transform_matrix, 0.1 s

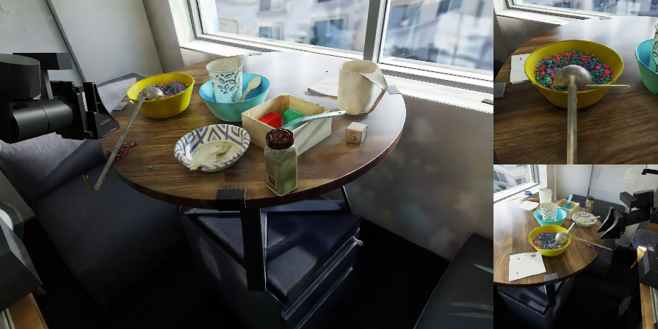R 309 34 78, 83 45 -31, 48 -88 0, 47. Camera 157 -583 367, 51 61 -61, 71 -69 -11
matrix: 0.278 0.477 0.834 0.309 0.147 -0.879 0.454 0.034 0.949 -0.004 -0.315 0.078; gripper: 0.047

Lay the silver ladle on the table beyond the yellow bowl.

matrix: 0.301 0.480 0.824 0.305 0.142 -0.877 0.459 0.035 0.943 -0.021 -0.333 0.070; gripper: 0.046
